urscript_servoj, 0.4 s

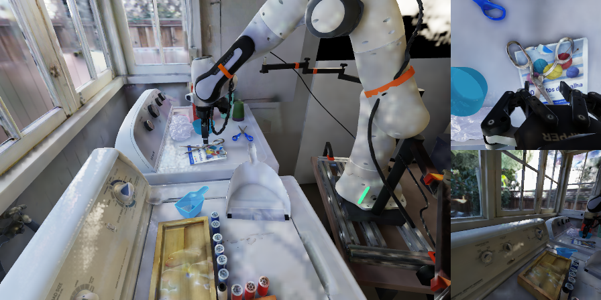R joints -2 26 -15 -111 11 138 -33, 598 -171 59, 0 0 -100, -17 99 0, 63. Camera 385 679 558, 12 -83 -54, -99 -15 0
servoj([-0.0290, 0.4589, -0.2592, -1.9420, 0.1862, 2.4066, -0.5721])
rq_move(74)

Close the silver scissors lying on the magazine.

servoj([-0.0380, 0.4988, -0.2523, -1.9502, 0.2064, 2.4532, -0.5748])
rq_move(72)
